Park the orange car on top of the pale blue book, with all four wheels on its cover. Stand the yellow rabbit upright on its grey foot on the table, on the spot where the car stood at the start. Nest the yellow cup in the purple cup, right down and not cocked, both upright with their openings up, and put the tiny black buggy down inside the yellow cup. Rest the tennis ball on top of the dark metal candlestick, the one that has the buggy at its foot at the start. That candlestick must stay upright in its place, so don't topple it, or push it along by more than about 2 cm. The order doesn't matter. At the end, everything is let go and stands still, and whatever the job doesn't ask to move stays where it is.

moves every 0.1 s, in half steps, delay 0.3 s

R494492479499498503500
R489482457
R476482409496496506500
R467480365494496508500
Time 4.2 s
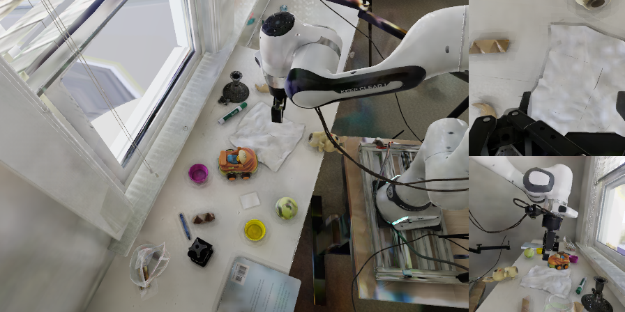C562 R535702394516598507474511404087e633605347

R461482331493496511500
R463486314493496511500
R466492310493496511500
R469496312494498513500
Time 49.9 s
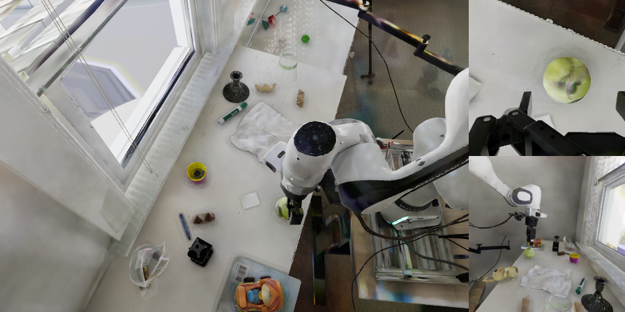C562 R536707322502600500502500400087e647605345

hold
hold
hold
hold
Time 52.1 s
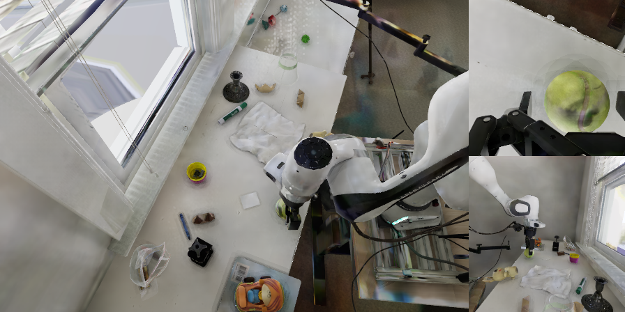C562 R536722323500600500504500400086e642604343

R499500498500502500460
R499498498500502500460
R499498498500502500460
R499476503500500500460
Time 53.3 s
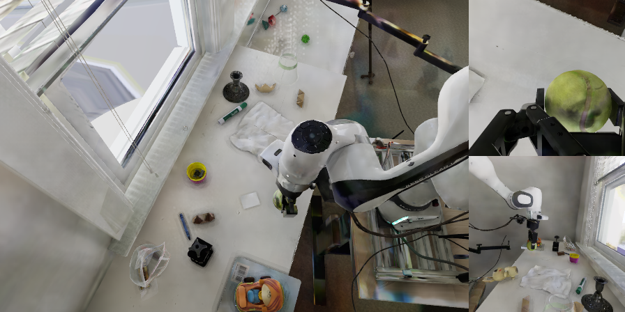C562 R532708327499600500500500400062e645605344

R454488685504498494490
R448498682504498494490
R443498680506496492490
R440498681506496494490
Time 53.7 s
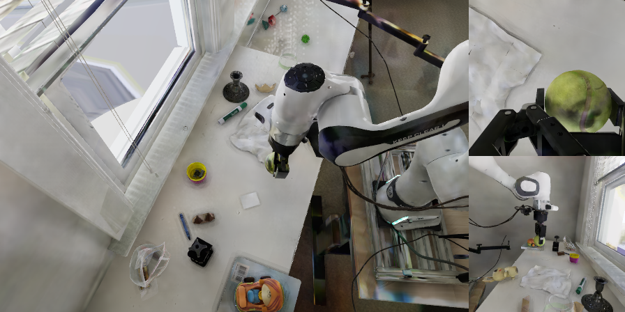C562 R526697353497600498498498400062e644605346

R440496683506496494490
R440496683504496494490
R440496683504496492490
R439496679502498493490
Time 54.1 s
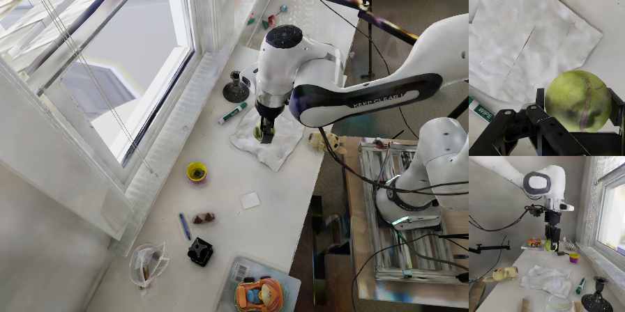C562 R518697378497600499496498400062e633605348

R436496676500498494490
R437496669500498494490
R439496662498498494490
R448496633498496494490
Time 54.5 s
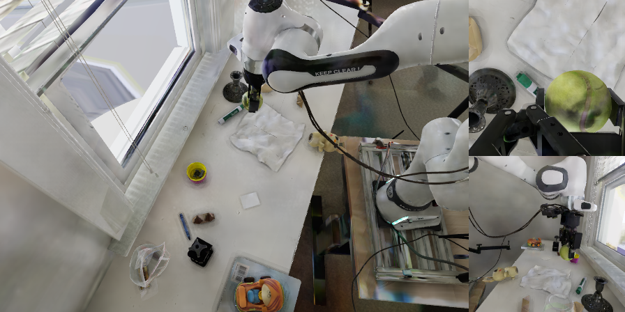C562 R510697404497600501494501400062e618608353

R456494607498496494490
R468494571500494494490
R476490547500494494490
R486488526499494496490
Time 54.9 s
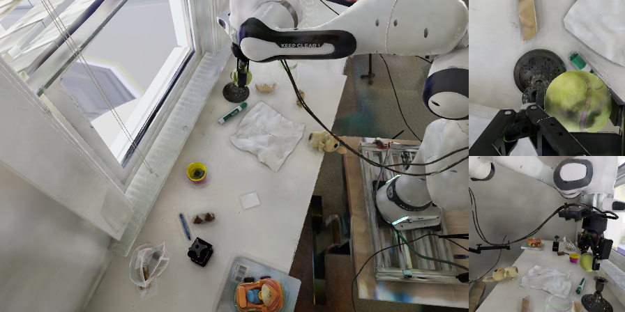C562 R503698426498600500493500400062e604613358

R493486515499494496490
R499486509
R505488507
R506490504
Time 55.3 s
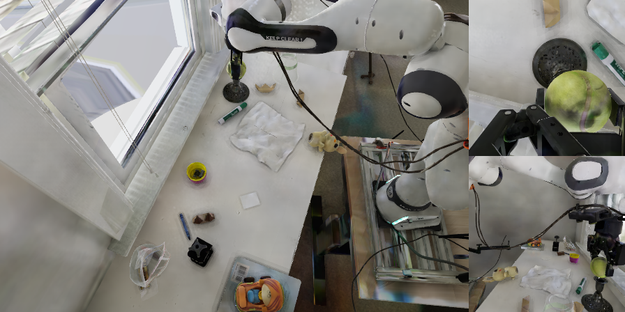C562 R500699430499600501493501400062e598617361

R506490504
R504492505
R501494504
hold
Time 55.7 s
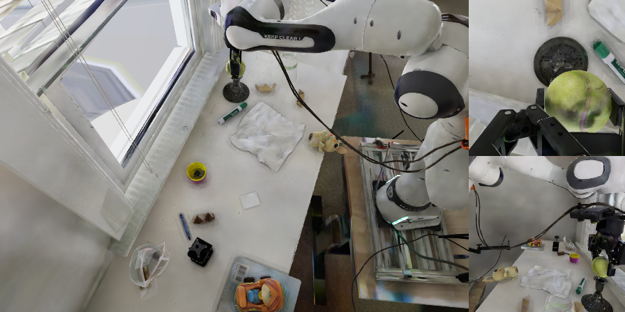C562 R500698431499600500494500400062e598618361

hold
R499502496
hold
hold
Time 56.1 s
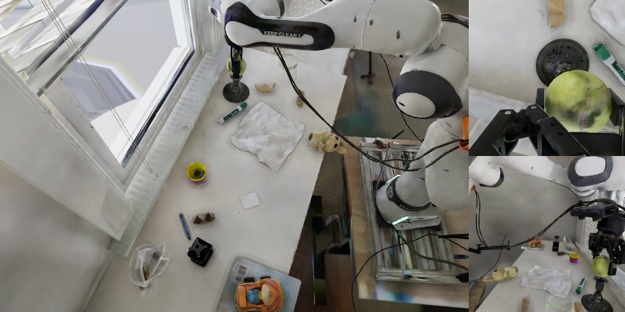C562 R500697432500600500496500400062e597618361

hold
hold
hold
hold
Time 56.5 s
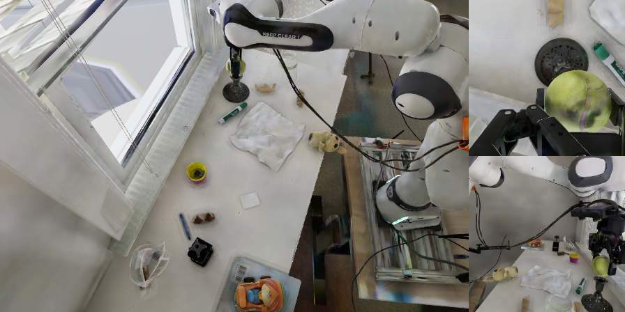C562 R500697432501600500496500400062e597618361

hold
R502508499
R502518499
R502524499
R502530499
R500530500
R498528501
R496520501
R496514501
R498510501
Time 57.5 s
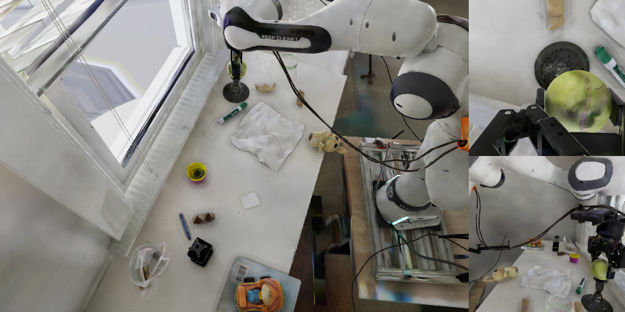C562 R501701431502600500496500400062e596618361

R498510501
R498510501501500504525
R499508498501500504525
R501508497501500502525
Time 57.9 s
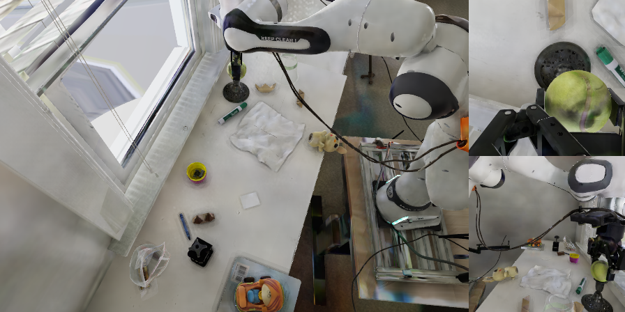C562 R501701432502600500496500400062e596619361

R501506496501500502519
R501500496500500500510
R501496496
R501494496
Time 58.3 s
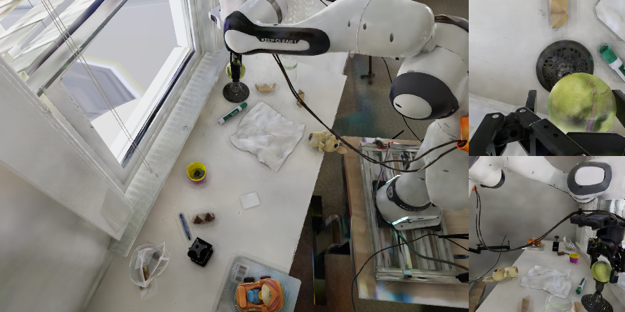C562 R500703432501600500495500400082e596619361

R501494497
R501494497
R503496497
R504498499
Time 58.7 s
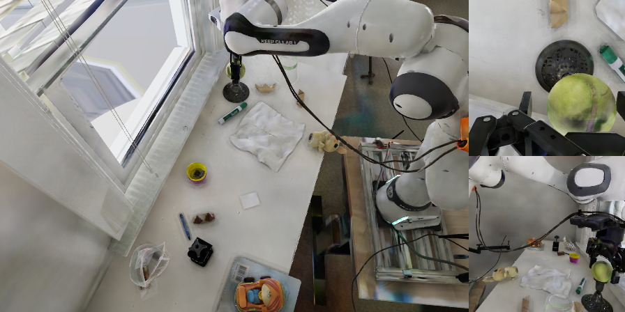C562 R500703432500600500496500400087e596619361

hold
R504500501
hold
hold
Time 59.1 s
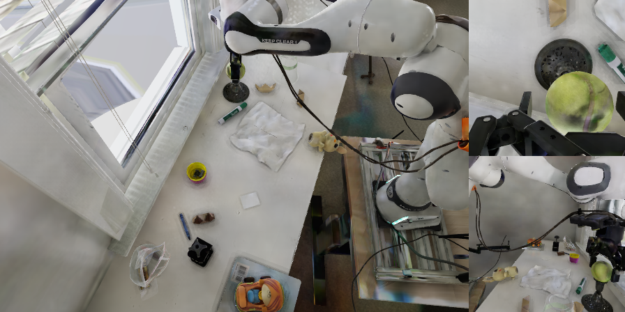C562 R500702432500600500496500400087e597618361

hold
R503478501
R503454501
R506426498
R506406500
R546418473501504497500
R583438447502508495500
R622466418501510491500
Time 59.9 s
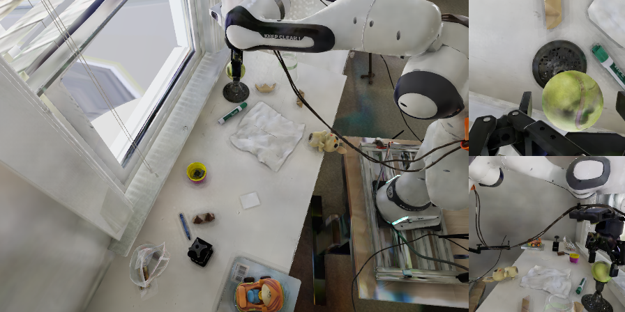C562 R501695430500600499495499400087e600616360

R648486392501510491500
R662496378501508491500
R671502373502508493500
R671502373501508496500
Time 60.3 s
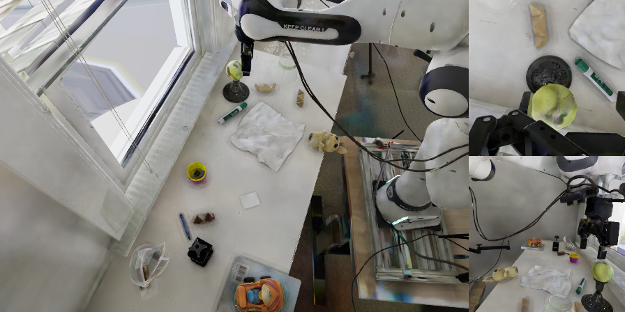C562 R511688424502600499491499400087e609612357

R672504375501510497500
R671506377501510497500
R670508382503510497500
R662534389504508499500
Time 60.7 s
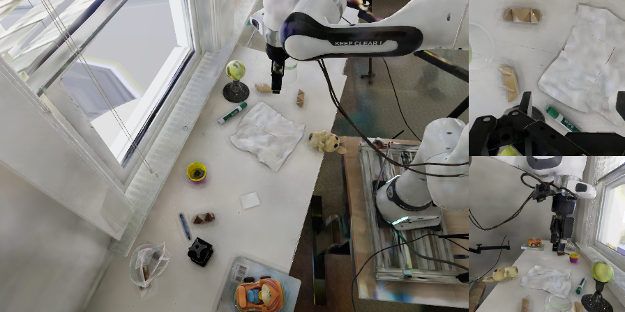C562 R533687406508600498486499401087e633605351

R655558398504508501500
R632590419505506502500
R610610435505504502500
R575600460504504505500
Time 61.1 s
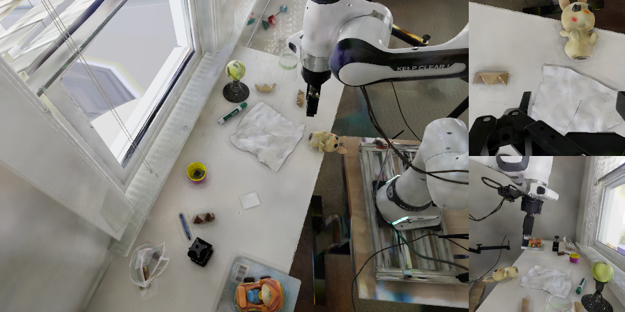C562 R559691386512599496482498402087e661608344

R549582476505502507500
R521546494505502507500
R504518505505502507500
R494498513505502507500
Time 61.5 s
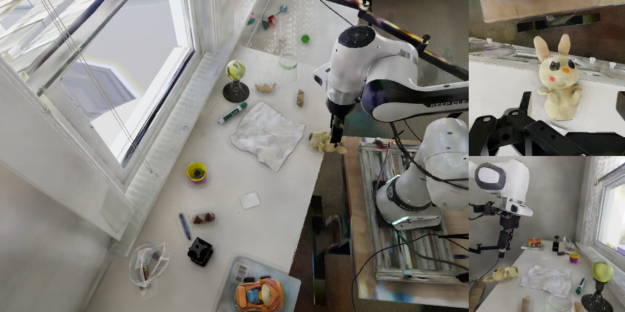C562 R574705376513599496480499402087e675613340

R489490517505502507500
R487488517504502505500
R487490517504502505500
R490490514
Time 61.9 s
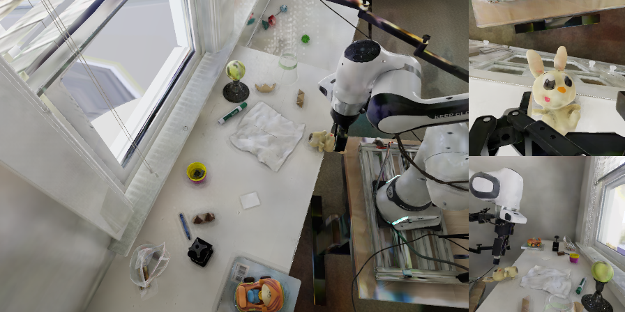C562 R577710374512599496480498402087e679615339

R493492511
R496492508
R498494505
R497496503
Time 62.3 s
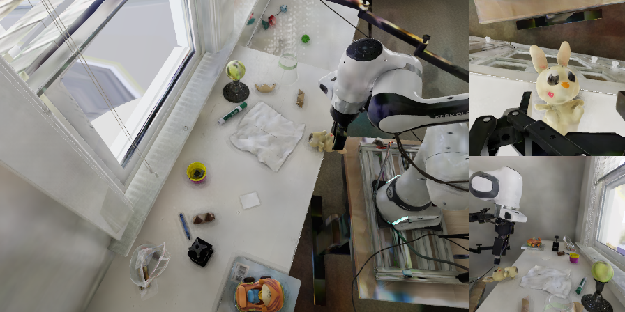C562 R576709375510599497479500402087e679615338

hold
hold
hold
hold
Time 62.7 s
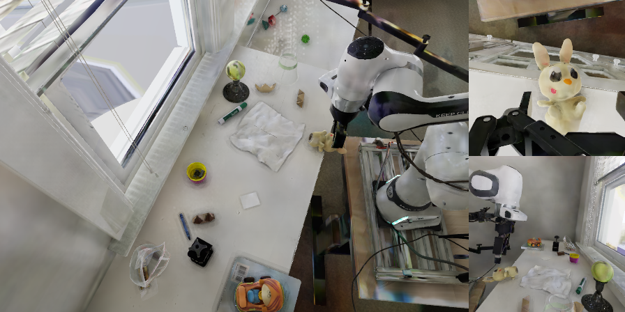C562 R575709376510600498479500402087e679615338

R503520503499490498500
R507540508499482498500
R507560508499480498500
R506576504497482499500
R502578499498486501500
R501576496498490501500
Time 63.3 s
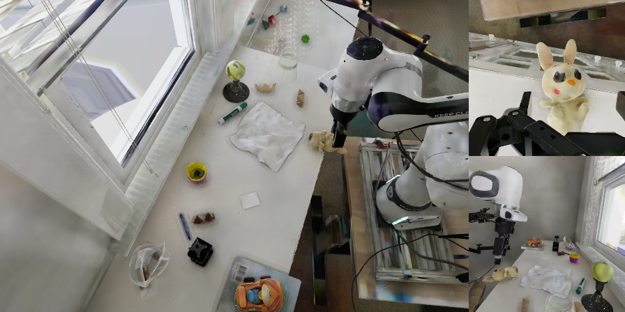C562 R576711378511599499483501401087e678615339

R500564494498492501500
R500552494498492501500
R501534496498494501500
R499522496498494501500
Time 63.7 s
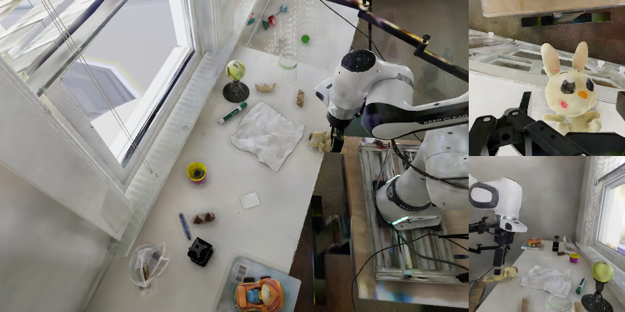C562 R576721378511599499487501401087e675613340

R499514496
R499512496499494503500
R499510496499494503460
R499510496499496503460
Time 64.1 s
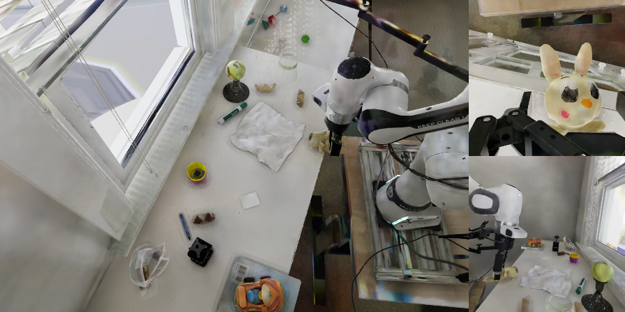C562 R576724378512599500487501401087e673612341

R501510496499496503460
R501508496498498501460
R501504497498498501460
R499500498498500501460
